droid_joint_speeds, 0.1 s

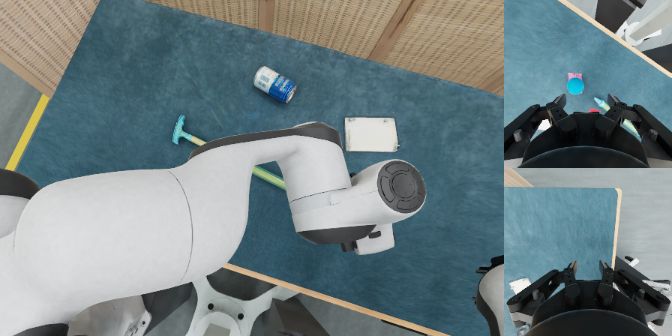R joints -20 -20 -23 -152 -10 133 12, 294 -521 202, -1 0 -100, -100 2 1, 48. L joints -13 20 -40 -117 17 131 44, 369 -207 168, 0 1 -100, -47 88 0, 85. Camera 244 -45 905, 23 6 -97, 27 -96 0

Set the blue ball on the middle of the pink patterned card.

done
